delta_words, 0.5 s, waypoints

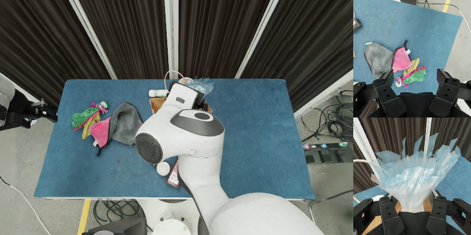R 45 584 323, 33 63 70, 89 3 -45, 51. L -418 539 220, 0 100 0, -97 0 -23, 72. Camera 885, -2 92 39, 100 2 0

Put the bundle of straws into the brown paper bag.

R left 1 down 3 away 2 tipaway 0 close 40 L right 0 open 1
